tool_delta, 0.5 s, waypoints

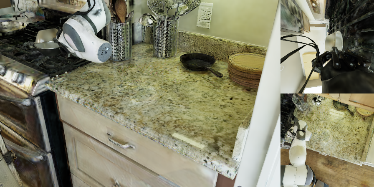R -358 359 1093, -69 11 71, 7 99 -8, 8. Camera 473, 0 49 87, 100 0 0

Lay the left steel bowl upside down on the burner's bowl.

R502521493499502504514
